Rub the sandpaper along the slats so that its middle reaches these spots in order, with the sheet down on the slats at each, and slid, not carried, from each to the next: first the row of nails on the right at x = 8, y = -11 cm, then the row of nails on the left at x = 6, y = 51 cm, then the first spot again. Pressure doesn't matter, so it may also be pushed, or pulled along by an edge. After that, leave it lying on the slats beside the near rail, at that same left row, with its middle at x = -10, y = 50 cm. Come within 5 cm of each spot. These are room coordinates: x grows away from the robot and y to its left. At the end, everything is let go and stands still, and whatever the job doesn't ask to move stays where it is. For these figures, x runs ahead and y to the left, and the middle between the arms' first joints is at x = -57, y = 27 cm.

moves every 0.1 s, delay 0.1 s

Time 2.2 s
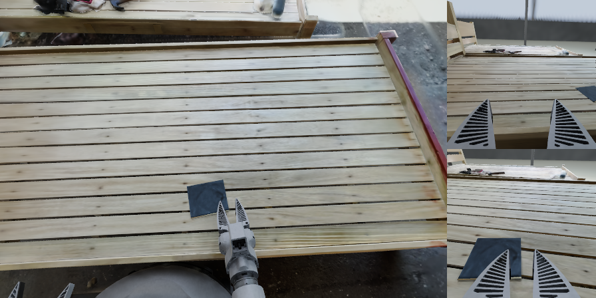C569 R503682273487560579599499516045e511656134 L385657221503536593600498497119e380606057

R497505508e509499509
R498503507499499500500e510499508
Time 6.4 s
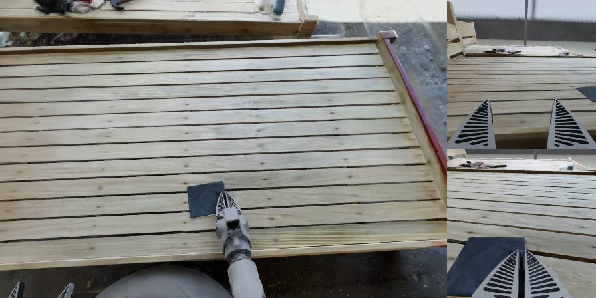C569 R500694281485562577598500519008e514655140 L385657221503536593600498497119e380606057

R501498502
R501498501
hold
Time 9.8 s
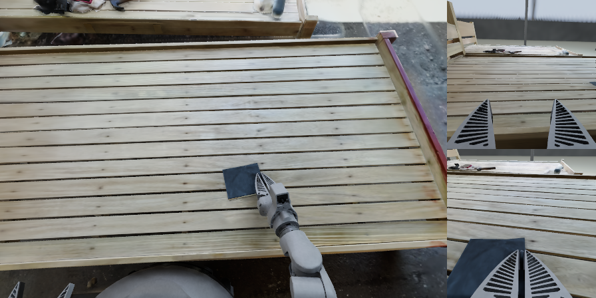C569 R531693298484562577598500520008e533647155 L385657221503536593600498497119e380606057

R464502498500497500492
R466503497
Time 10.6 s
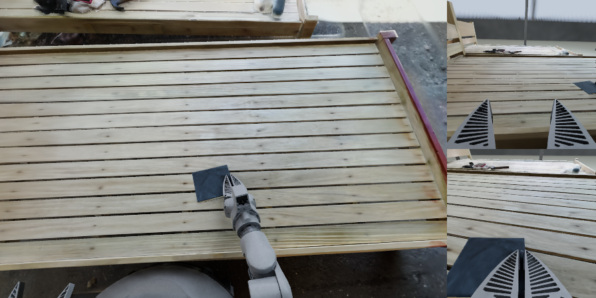C569 R502694297480562576597500525008e521652155 L385657221503536593600498497119e380606057

R466499501500498500492
R464499500500497500492
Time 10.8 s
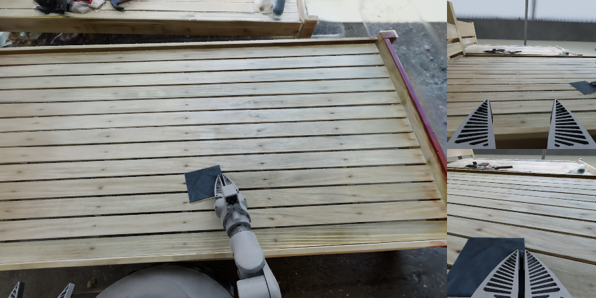C569 R497694297480562576597500526008e518652155 L385657221503536593600498497119e380606057

R466499501
R466499501501498499492
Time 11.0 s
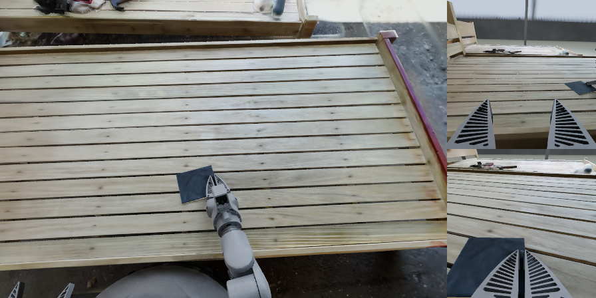C569 R488694297478562575596501528008e514652156 L385657221503536593600498497119e380606057

R464499500
R466499500500498500492
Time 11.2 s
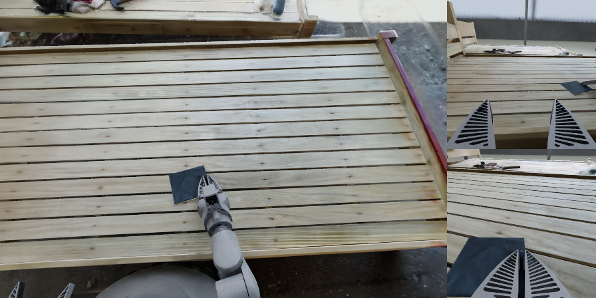C569 R482694297477562575596500529008e512653156 L385657221503536593600498497119e380606057

R464499500
R466500501500498499492
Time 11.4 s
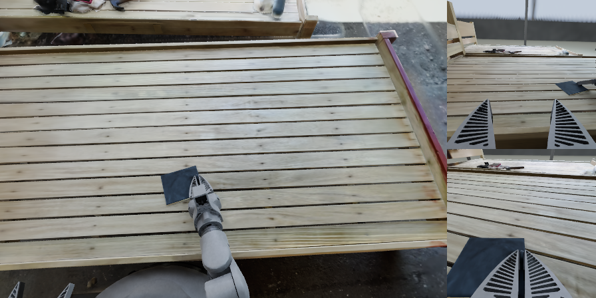C569 R473693297476562575595500531008e507653157 L385657221503536593600498497119e380606057

R465500500
R467500501500498499492
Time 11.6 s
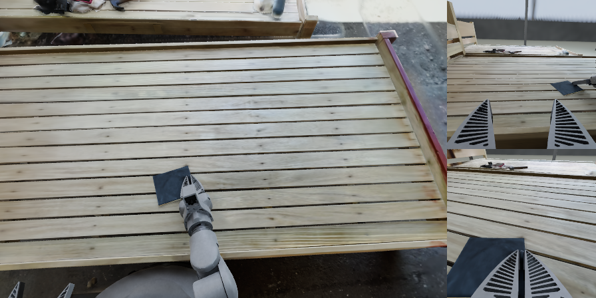C569 R466693296475562574595500532008e504653158 L385657221503536593600498497119e380606057

R464500500
R467500501500498500492
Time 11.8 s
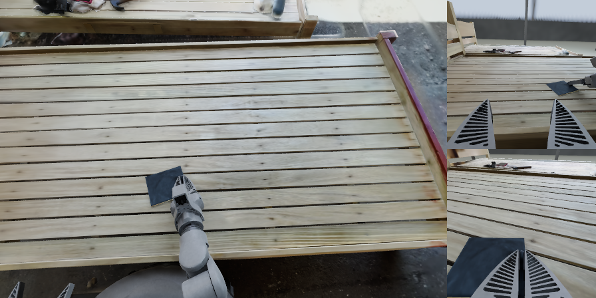C569 R459693296474562574594500533008e500652159 L385657221503536593600498497119e380606057

R465500500e488497504
R466499502501498499492
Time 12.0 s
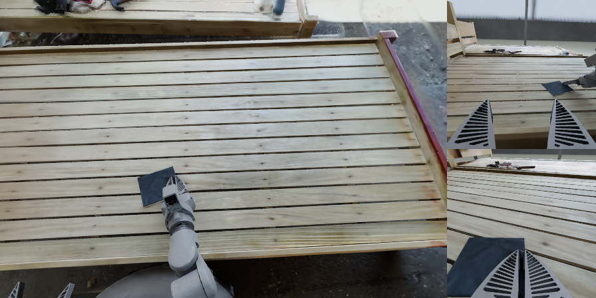C569 R453693296472562573594501535008e498652159 L385657221503536593600498497119e380606057

R464499501
R464499501500498500492
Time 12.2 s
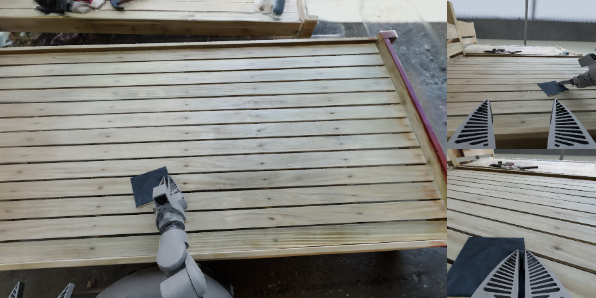C569 R445694296472562573593500536008e494651161 L385657221503536593600498497119e380606057

R463499501
R465499501501498500492
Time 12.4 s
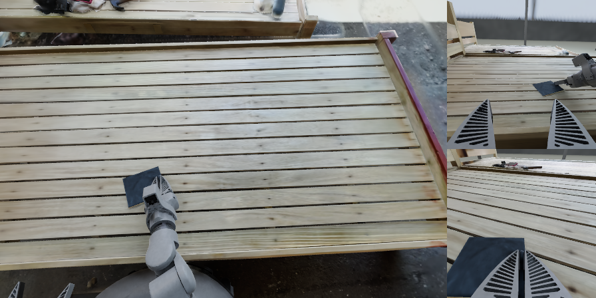C569 R437694296471562573593500537008e491650162 L385657221503536593600498497119e380606057

R464499500
R465499501501498500492
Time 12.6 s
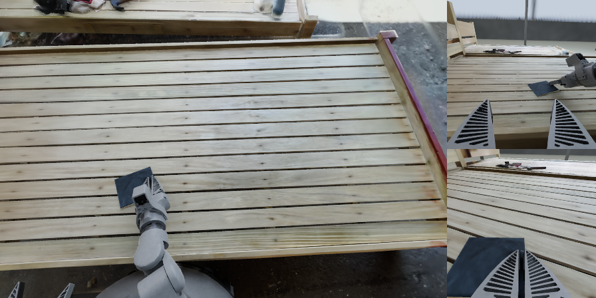C569 R432693296470562572592500538008e488649162 L385657221503536593600498497119e380606057

R463499500
R465499501500498500492
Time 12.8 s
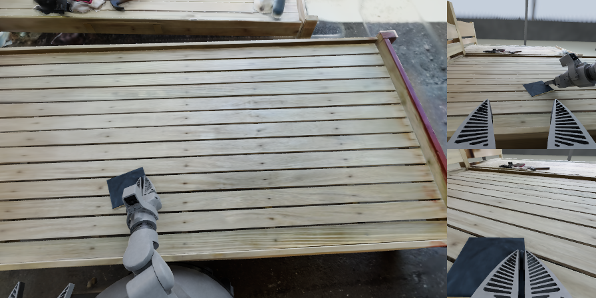C569 R424693295469562572592500539008e484648163 L385657221503536593600498497119e380606057

R463499501
R467499501501498499492
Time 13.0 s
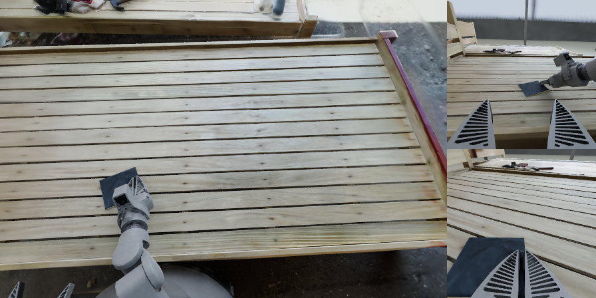C569 R417693295468562572591501540008e481646164 L385657221503536593600498497119e380606057

R478499500
R484499501
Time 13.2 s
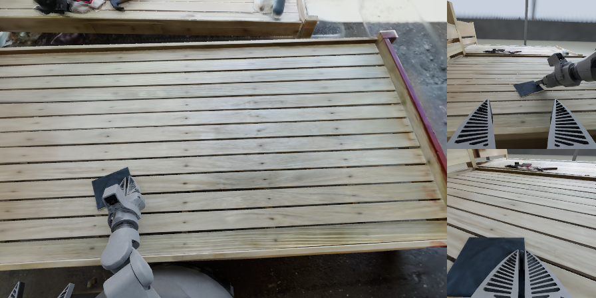C569 R409693295467562571591500542008e477644165 L385657221503536593600498497119e380606057

R484499501500499500492
R482499500e498495508
